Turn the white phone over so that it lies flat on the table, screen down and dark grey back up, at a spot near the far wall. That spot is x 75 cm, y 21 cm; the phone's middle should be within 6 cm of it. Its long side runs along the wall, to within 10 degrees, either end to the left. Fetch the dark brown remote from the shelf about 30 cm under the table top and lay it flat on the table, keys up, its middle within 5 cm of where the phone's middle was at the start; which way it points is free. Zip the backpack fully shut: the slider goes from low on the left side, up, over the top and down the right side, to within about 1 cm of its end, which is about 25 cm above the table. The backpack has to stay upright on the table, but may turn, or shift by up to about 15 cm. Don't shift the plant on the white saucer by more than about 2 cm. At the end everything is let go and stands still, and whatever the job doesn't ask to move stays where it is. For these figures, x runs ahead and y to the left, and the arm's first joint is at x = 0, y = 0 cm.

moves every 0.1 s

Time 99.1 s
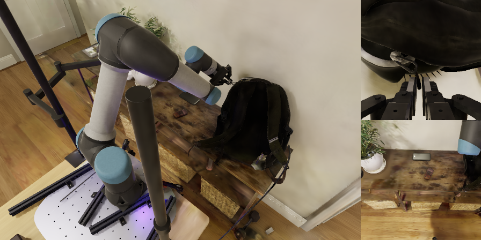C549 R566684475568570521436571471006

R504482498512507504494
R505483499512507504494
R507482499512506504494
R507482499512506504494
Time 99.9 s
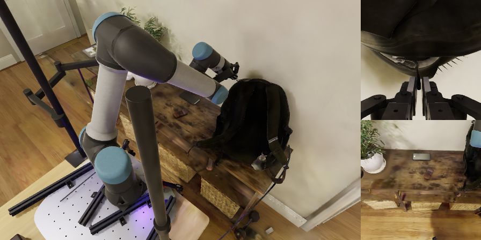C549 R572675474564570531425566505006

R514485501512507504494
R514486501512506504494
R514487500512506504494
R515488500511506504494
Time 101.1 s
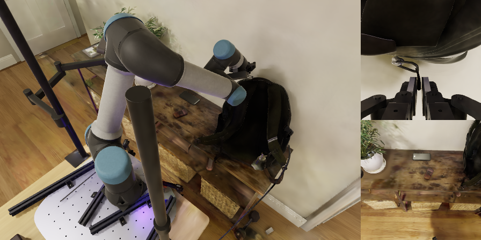C549 R586667474556571544417544534006

R513501497503502506494
R512502497503502505494
R510503497503501504494
R509504498502501504494
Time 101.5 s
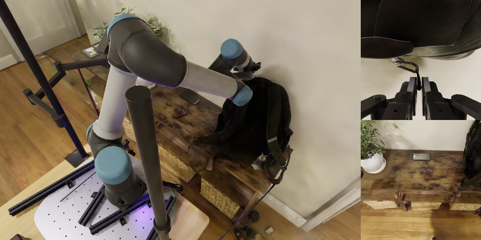C549 R590666473553571546415539537006

R507504498502501504494
R507505498501501504494
R506505498501500503494
R506505498501501503494
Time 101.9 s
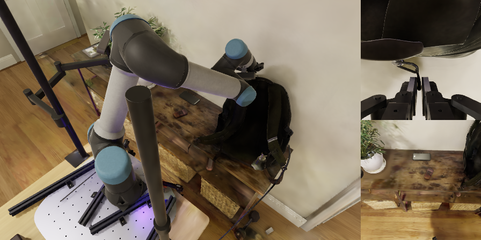C549 R592665473551572548415535538006

R505506498501501503494
R505506498501501503494
R504507498501500503494
R504507498501500503494
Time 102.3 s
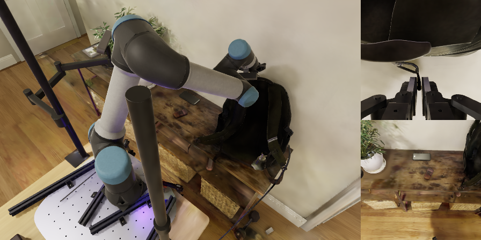C549 R594665472550572549414532540006

R503507498500500503494
R503506498500501503494
R503506498
R503506498
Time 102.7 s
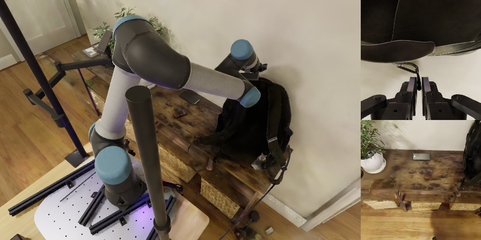C549 R595665472548572550413530540006

R503507498500500502494
R503507498
R503507498500501503494
R503506498
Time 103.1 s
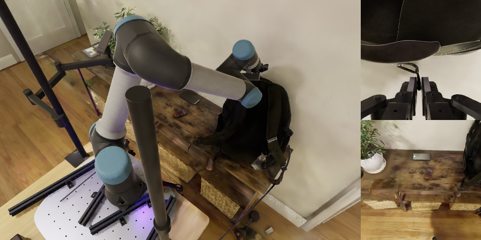C549 R596665471547573550413528541006

R503506499500501503494
R503506499
R503507498501500502494
R502507498
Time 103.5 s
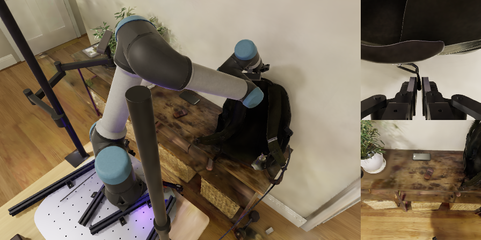C549 R597664471546573551413526542006

R502507499
R501507500
R500507499
R500508499
R500508499
R500507499
R499507499
R499507499
R499507499
R499507499
R499507499
R499507499
R499507499
R505508497500501505494
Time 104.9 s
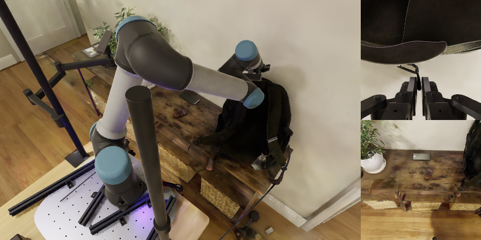C549 R597664471546572551413526542006

R510508495502502508494
R514509493504502510494
R512510493503502509494
R512512492503502508494
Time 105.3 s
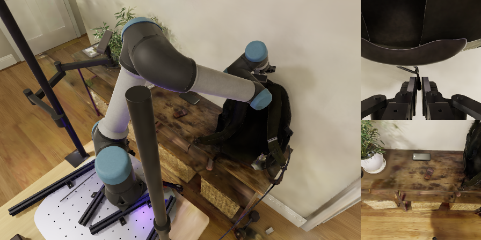C549 R601663469541573554412517544006

R512514492502502507494
R513515491503502508494
R511516492502501507494
R511517492501501507494
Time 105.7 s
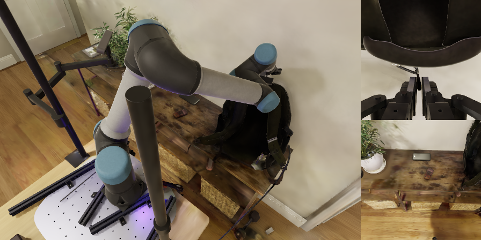C549 R607663467537573558412508546006

R512518493500501505494
R513518491499501505494
R510518493499501504494
R509518493499501505494
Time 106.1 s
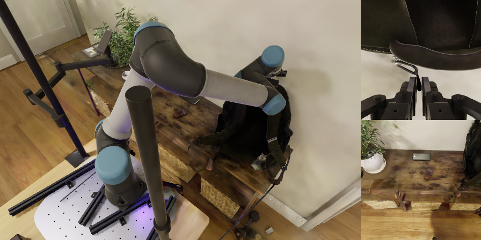C549 R612663464536573558412506547006

R510518492499501505494
R512518491499501505494
R508517493499500505494
R508516492499500505494
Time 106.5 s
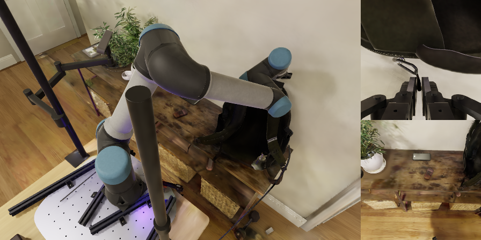C549 R616664462535574558412504548006

R508515491499500505494
R511514490500501505494
R508513493500501504494
R508511492500501504494
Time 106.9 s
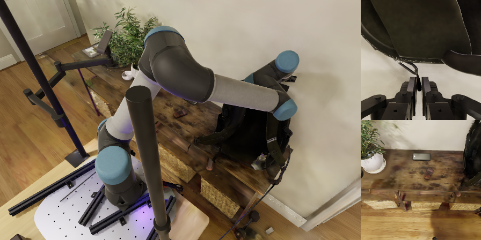C549 R620666458532574558413500549006

R509509491500501504494
R511508490501501505494
R510506492501501504494
R510506492501501504494
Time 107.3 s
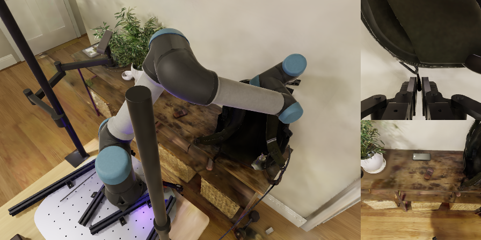C549 R623667455529575559413495550006

R511506491501501504494
R513506490501501504494
R511504491501501503494
R510506492501501503494
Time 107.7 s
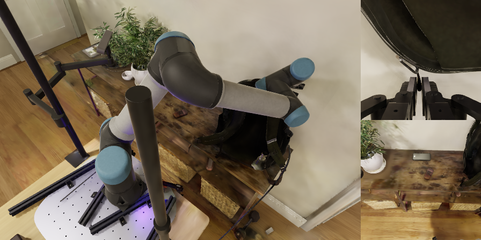C549 R627669452526576560414490551006

R509509493501501503494
R510511492501501504494
R507510494501501503494
R507511495501501504494
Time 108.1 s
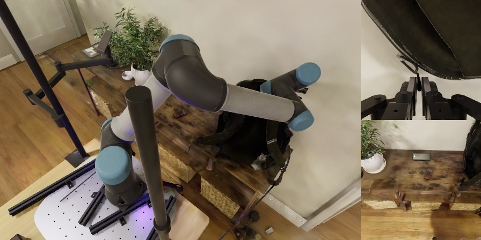C549 R630671449524576561415486551006

R507513494501501504494
R508516493502501505494
R505513495501501504494
R505513496501501504494
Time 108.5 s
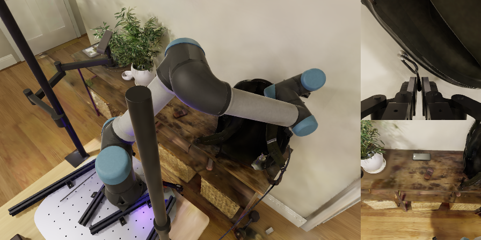C549 R633675447522575562417481552006

R506514495501501504494
R508516493502501505494
R506513495501501504494
R506512495501501504494
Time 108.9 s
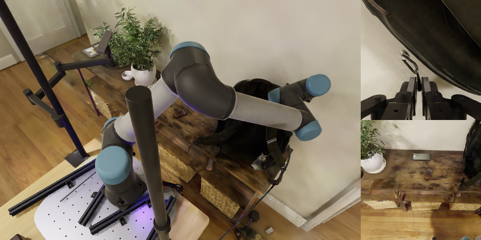C549 R636678444520575563419477553006

R506513495501501504494
R508515493502501505494
R506512496501500504494
R506512496501501504494
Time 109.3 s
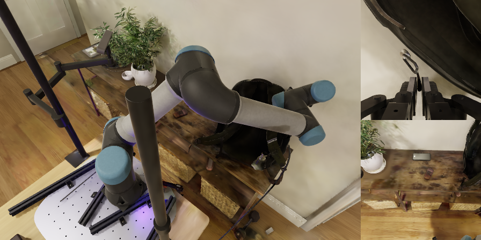C549 R638681442517575564420472554006

R506513496501501504494
R507516494501501504494
R505512496501500503494
R505512497501501503494
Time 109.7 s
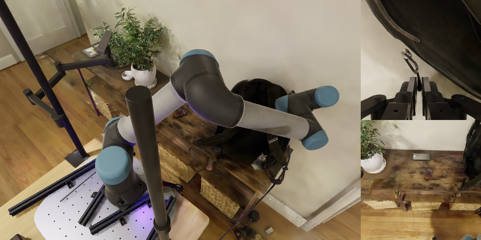C549 R640685440514575565422468554006

R505512497501501503494
R505514497501501504494
R504512497501500503494
R504512497501501503494
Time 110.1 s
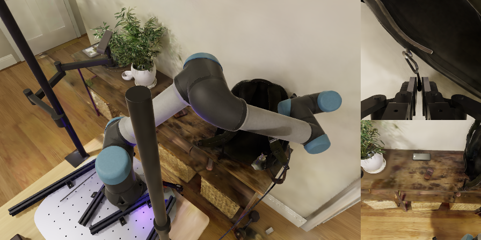C549 R642689438512574566424464555006

R504511498501501503494
R503511498501501503494
R503509499
R503509499501500502494
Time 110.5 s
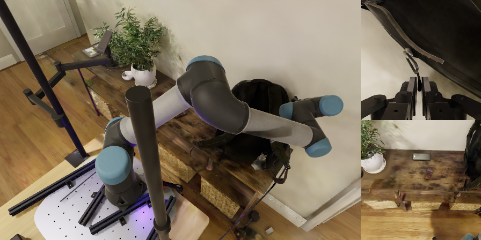C549 R643692437511573567426461555006

R502508499
R502507499501500502494
R501507500
R502509499500500502494
